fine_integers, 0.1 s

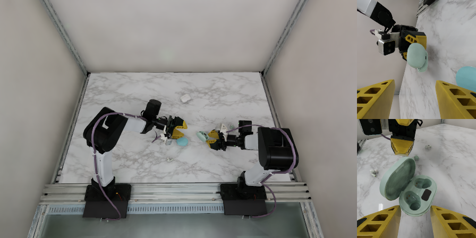R 247 -163 59, 25 91 -33, 95 -30 -11, 38. L 267 -41 104, -24 -95 -22, -24 27 -93, 52. Camera -167 -6 951, 51 -1 -86, -1 -100 1
24695,-16345,5925,-17339,-11688,-11223,3834,26698,-4066,10400,670,-22151,17131,5167

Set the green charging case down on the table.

21367,-19498,4723,-18765,-11895,-11593,3492,26697,-4065,10385,674,-22151,17128,5132
